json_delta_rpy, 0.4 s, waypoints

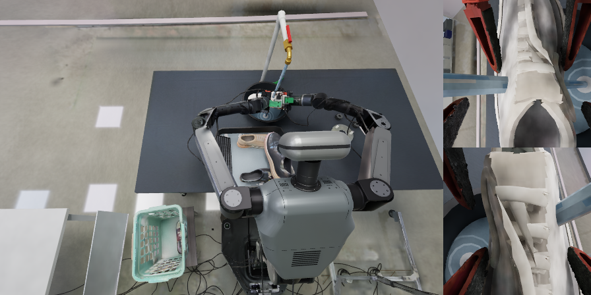R 579 -72 194, 39 77 -51, 83 -6 56, 60. L 569 -17 217, 56 -52 -64, -72 7 -69, 91. Camera -67 288 1166, 36 -2 -93, -6 -100 0

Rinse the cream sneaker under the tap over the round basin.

{"right": {"position": {"x": 1.0, "y": 0.9, "z": 2.9}, "rotation": {"roll": 0.6, "pitch": -0.5, "yaw": 0.2}, "grip": 0.21}, "left": {"position": {"x": -14.0, "y": 18.5, "z": 15.5}, "rotation": {"roll": 0.3, "pitch": 0.4, "yaw": 0.9}}}
